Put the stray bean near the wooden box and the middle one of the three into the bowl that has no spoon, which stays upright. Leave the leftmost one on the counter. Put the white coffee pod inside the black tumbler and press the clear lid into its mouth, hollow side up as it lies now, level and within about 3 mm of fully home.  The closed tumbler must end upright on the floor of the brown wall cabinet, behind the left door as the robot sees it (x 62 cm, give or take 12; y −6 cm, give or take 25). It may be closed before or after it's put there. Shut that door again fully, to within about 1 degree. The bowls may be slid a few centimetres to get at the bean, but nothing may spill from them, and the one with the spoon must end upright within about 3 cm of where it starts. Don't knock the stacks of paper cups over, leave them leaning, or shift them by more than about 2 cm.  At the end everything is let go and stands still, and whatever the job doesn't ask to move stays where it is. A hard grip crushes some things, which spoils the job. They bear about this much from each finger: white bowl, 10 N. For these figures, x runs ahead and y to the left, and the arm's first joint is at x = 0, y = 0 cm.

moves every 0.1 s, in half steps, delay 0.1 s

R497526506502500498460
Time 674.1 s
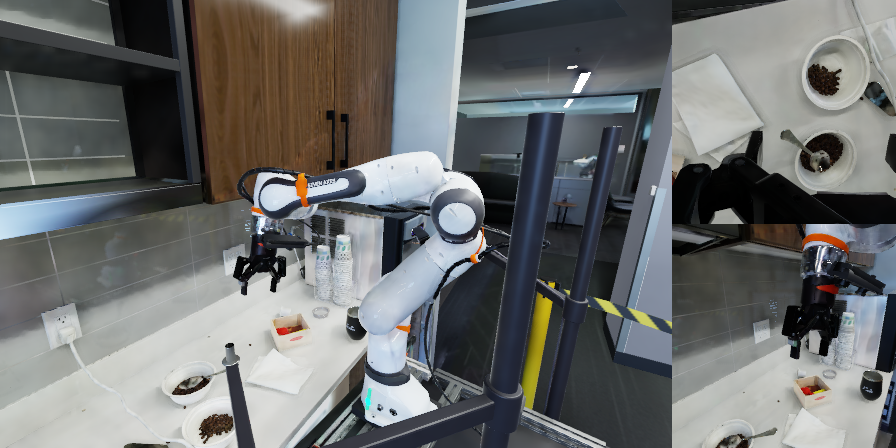C515 R445607450488597478430476433084e567535427

R495552512502500498460
R487594525506500499460
R484612535506502499460
R479622544508502497467
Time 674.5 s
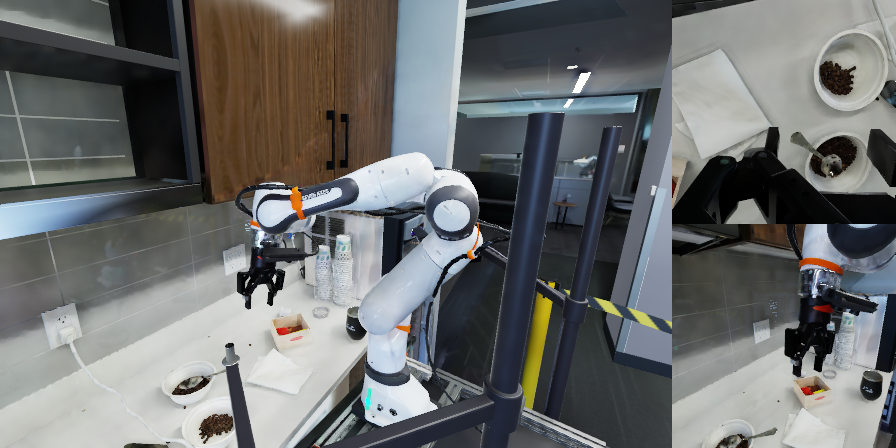C515 R444620453489598481429479432058e562533429

R475616554508500497477
R467608565506500497485
R467602573506500497494
R461592585509500495500
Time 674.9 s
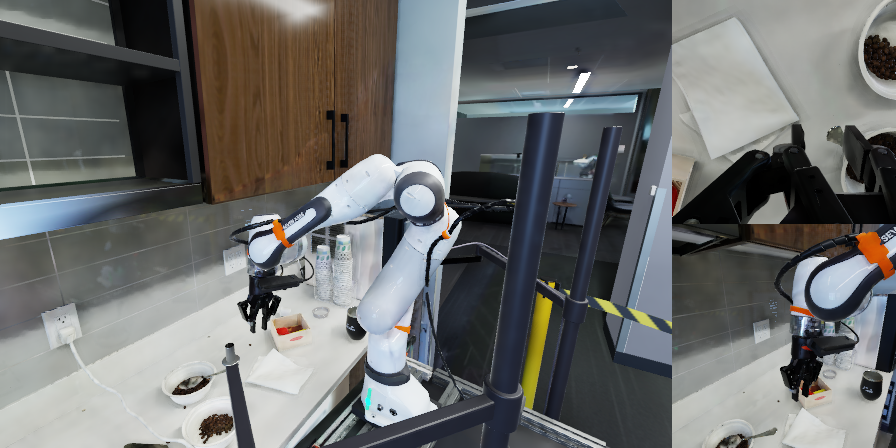C515 R439644465492599485428484432030e545528436

R457584590509500495500
R452574598507502495500
R451568604506502497500
R451560608508502497500
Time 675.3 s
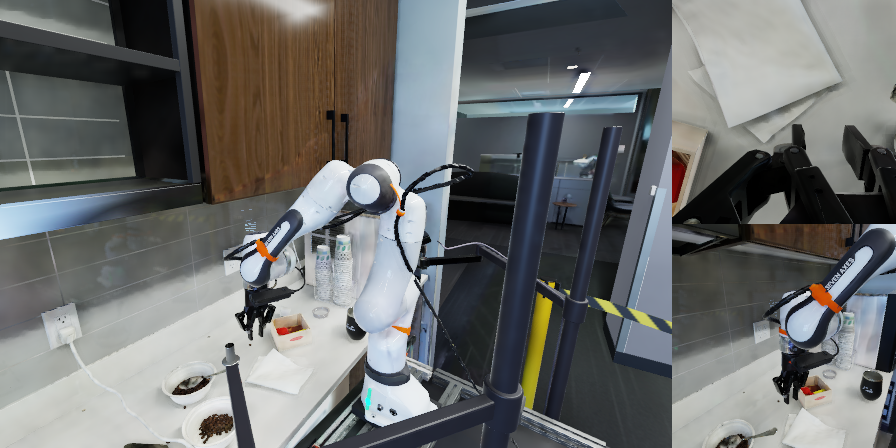C515 R430663486496599491427491432030e519528454

R451558606509500495500
R451560606509500495500
R451564606507502495500
R456566598506502497500
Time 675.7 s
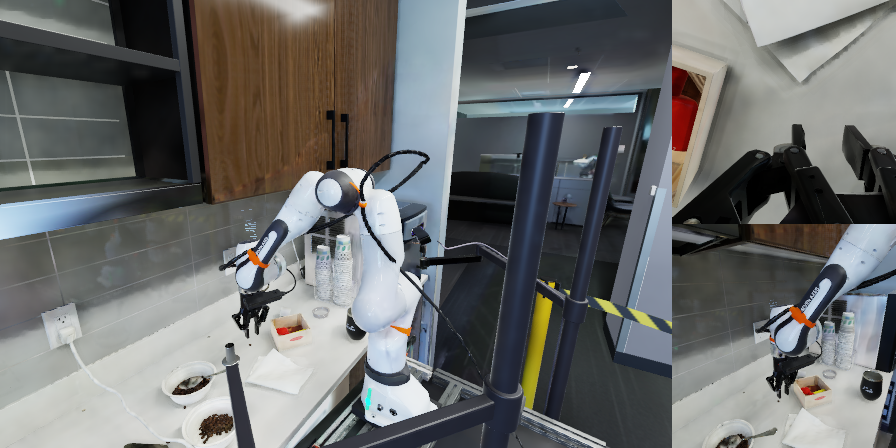C515 R421674505498600496427496432030e505535468

R459566590506500497500
R470552561
R480540536
R491514511
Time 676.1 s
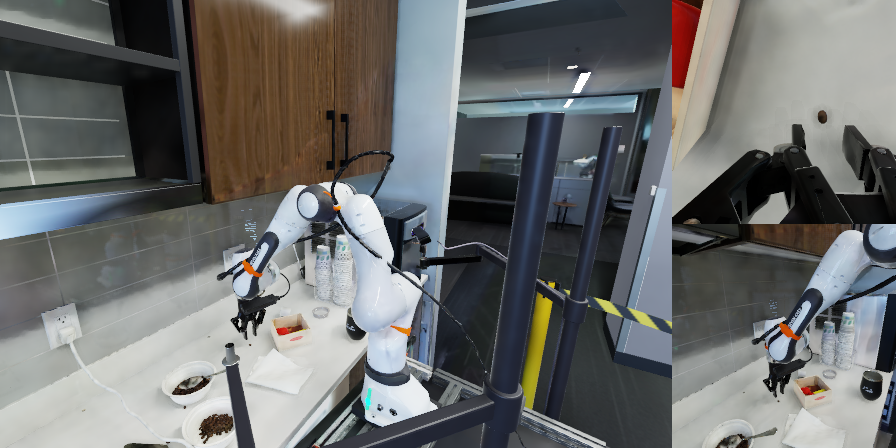C515 R415687521500600499427499432030e493545480

R498502504
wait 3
R502504498
R502510496
R500508496
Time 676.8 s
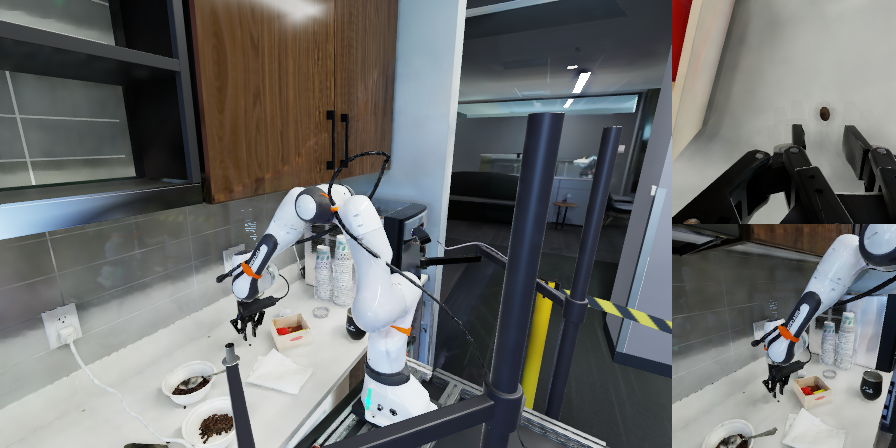C515 R414689521500600499427500432030e492546481

R498510498
R500510496
R500510496
R500510496
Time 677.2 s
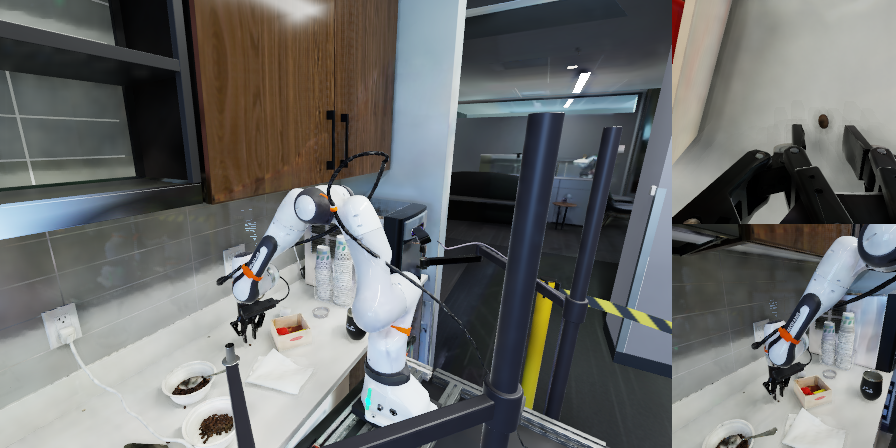C515 R415690520500600499427499432030e491547481

R500512496
R500510496
R498512496
R500510496
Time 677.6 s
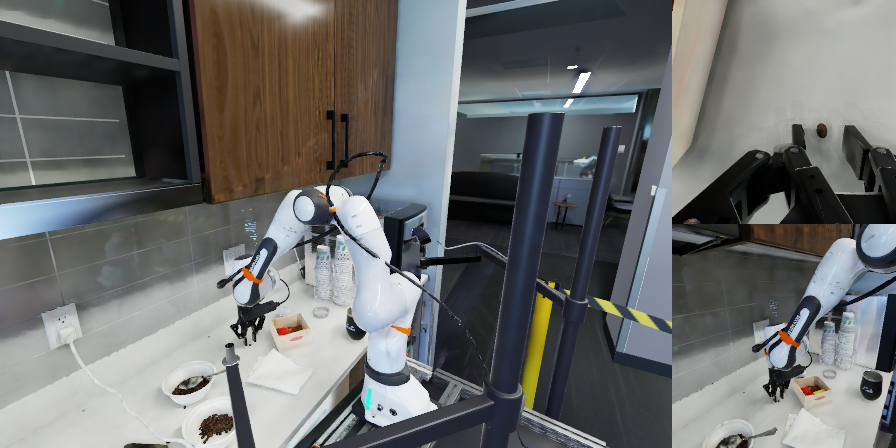C515 R415692519500600499427499432030e491547481

R500510498
R500510500
R498510502
R498512502
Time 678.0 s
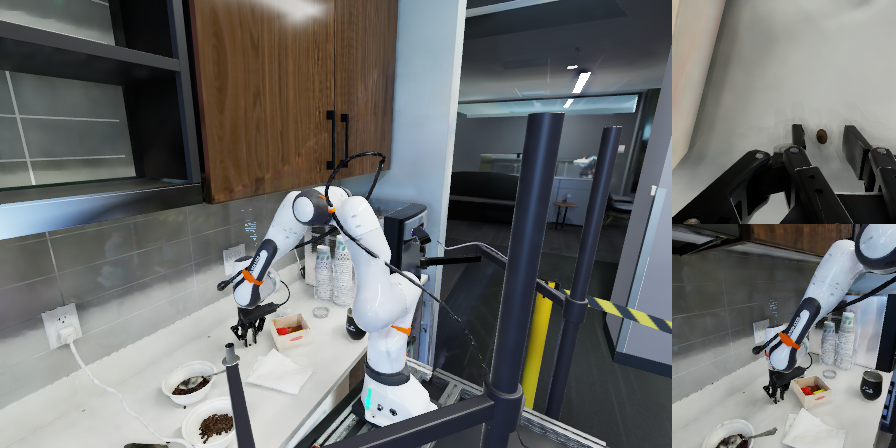C515 R415693519500600499427500432030e490548481

R496514502
R498516502
R500500500
hold
R500498500
hold
R500498500500500500470
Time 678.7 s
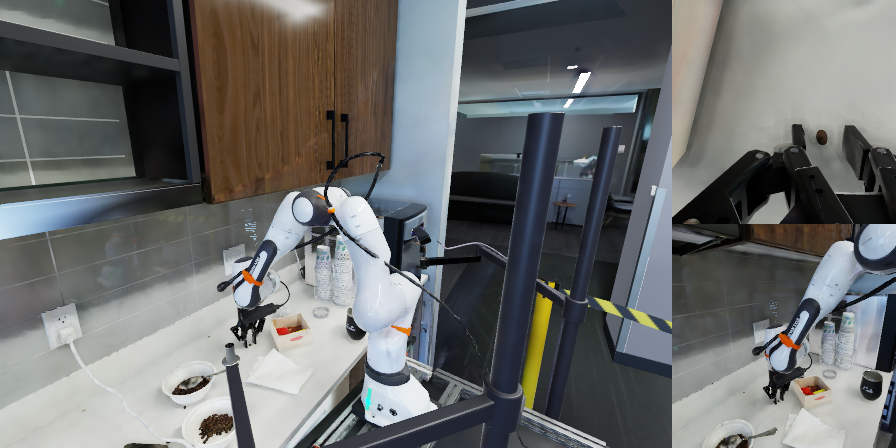C515 R415694519500600499427500432030e490548482

R502500498500500500470
R502500498500500500473
R502500500500500500482
R500500502500500500491
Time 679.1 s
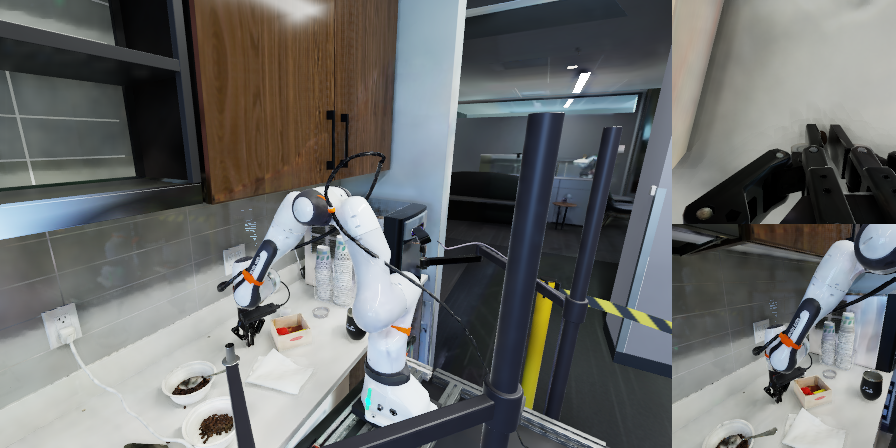C515 R415694519500600499427500432007e490548481

R500502500500500500493
R498502500500500500493
R498500500500500500493
R498482498
R498464496
R502428484
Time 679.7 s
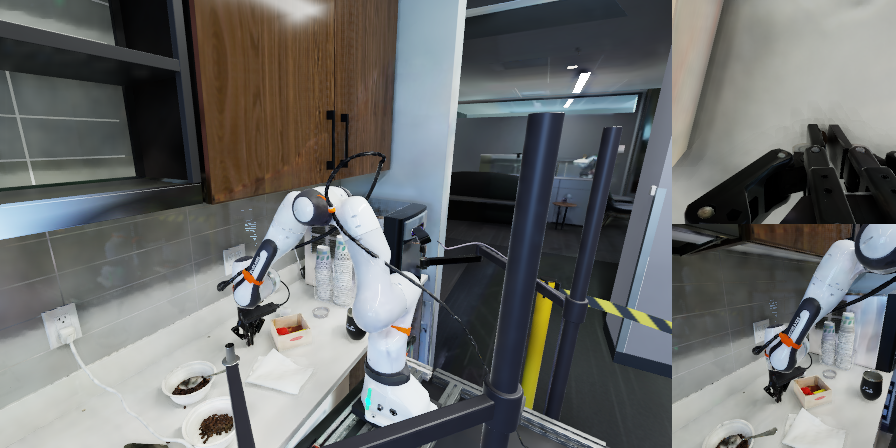C515 R414691519500600500427500432007e492545479

R505404474
R507396452
R508404440
R506426418
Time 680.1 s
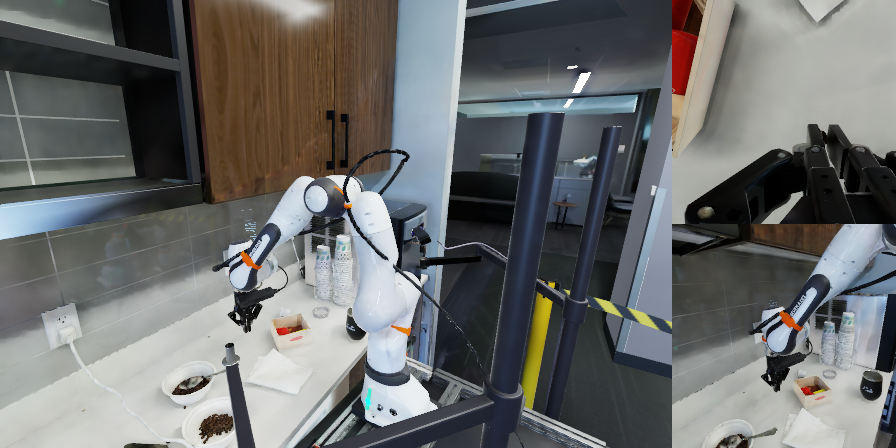C515 R415673512500600500427500432007e500538472

R507438406
R509458388
R508470380
R509488374
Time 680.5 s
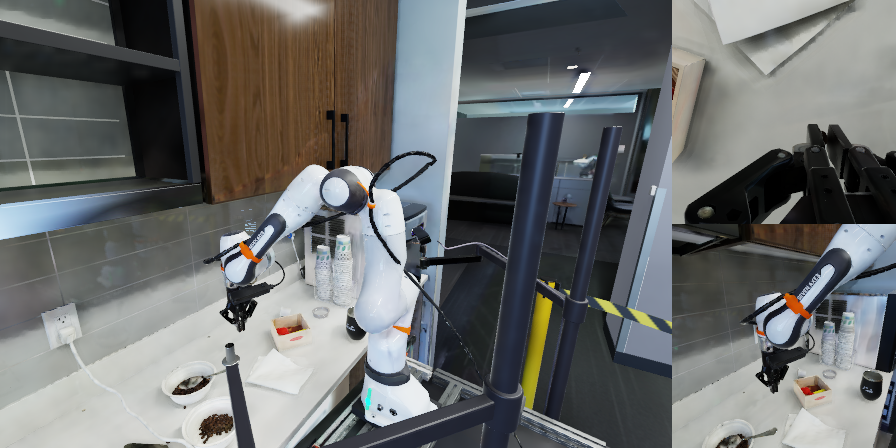C515 R416661489500600499427500432007e509531460

R507496374
R509500374
R507498374
R507500374
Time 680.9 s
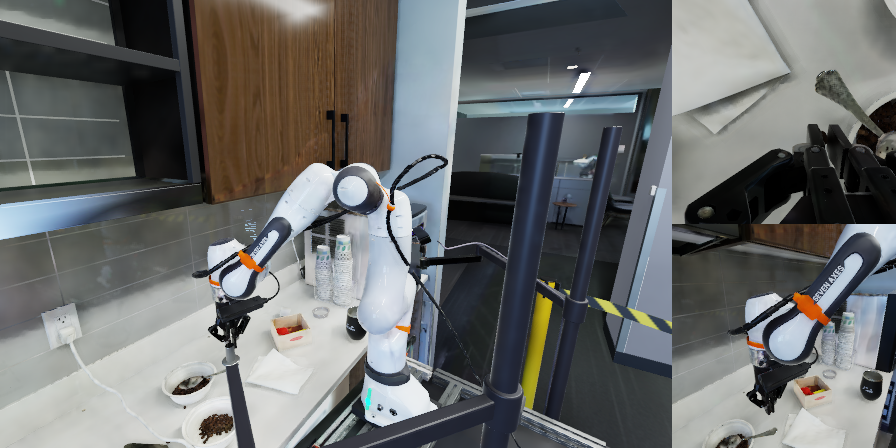C515 R417661465500600499427500432007e513529453

R506502376
R504516378
R506528382
R504548400
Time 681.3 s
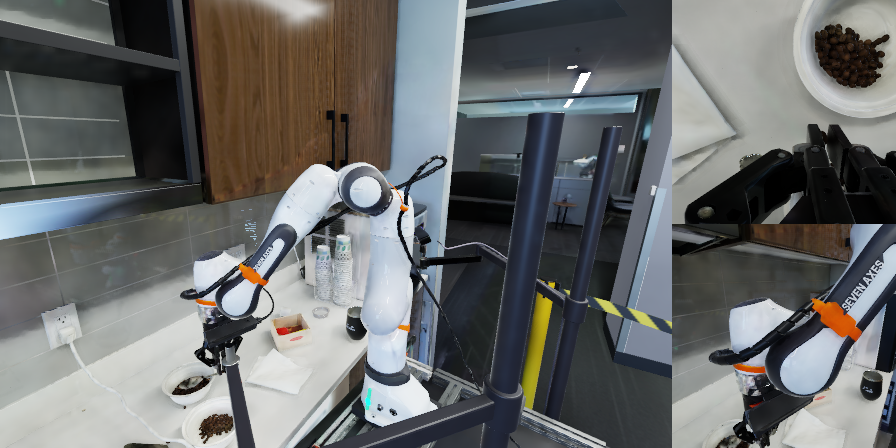C515 R418663436500600499427500432007e512529448

R500560418
R497572445
R498578458
R498564478
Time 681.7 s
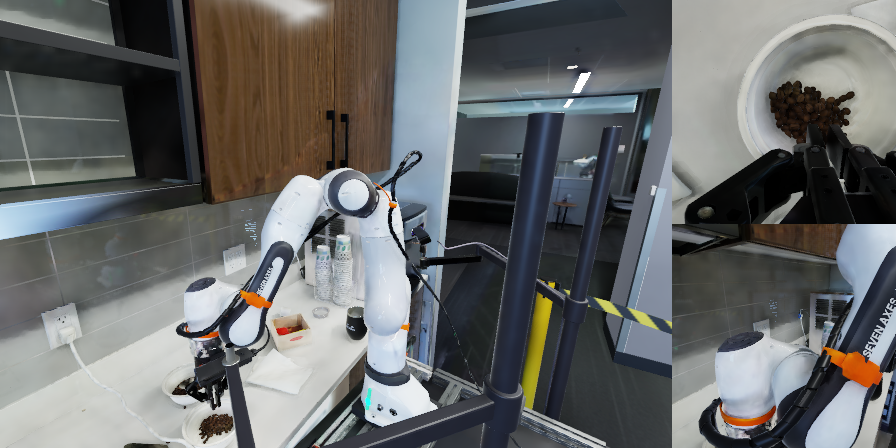C515 R419675423501600499427500432007e503532448

R497546490
R496528498
R498528498
R498518498
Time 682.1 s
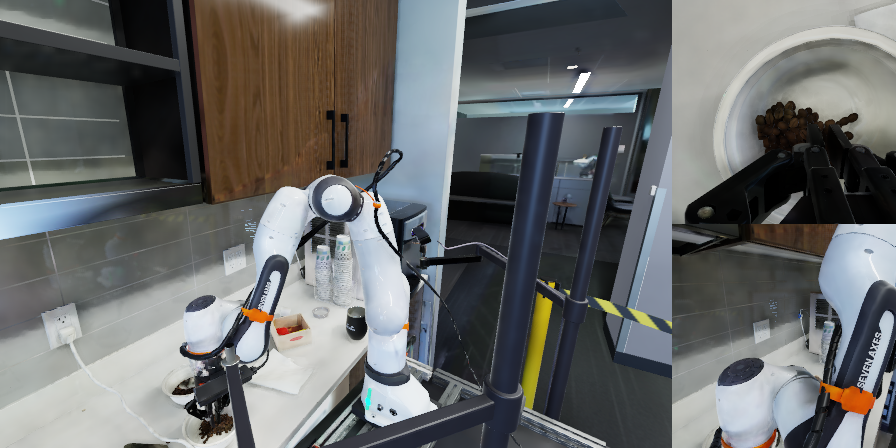C515 R419684420500600499427500432007e495536450

R496506500
R498496500
hold
hold
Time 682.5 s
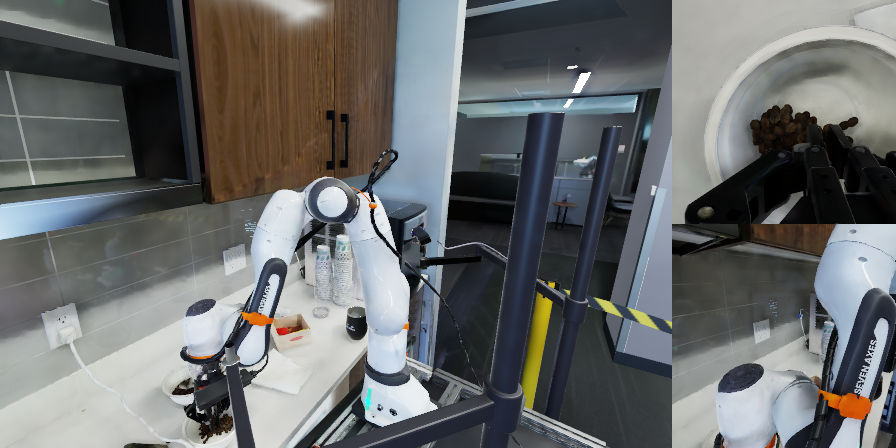C515 R418686420500600499427499432007e493537450

hold
hold
hold
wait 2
R500500502500500500521
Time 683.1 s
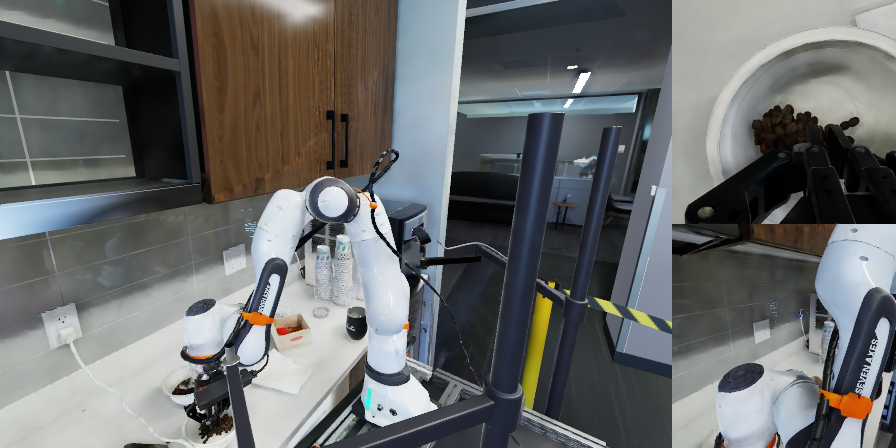C515 R418686420500600499427500432007e494537450

R500500500500500500521
R498476500500500500520
R498452500502502500512
R489444507510516503500
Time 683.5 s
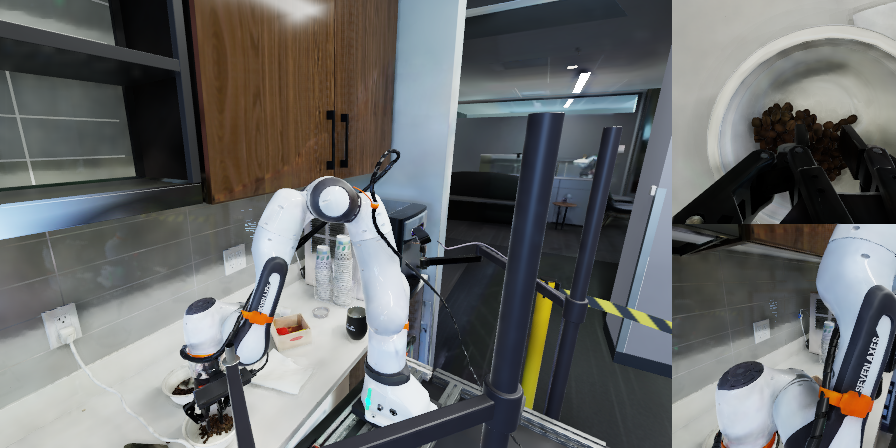C515 R418683420500600500426500432026e495536449

R483458510516528506500
R458484518519534508500
R439494526521538510500
R418504534525542511500
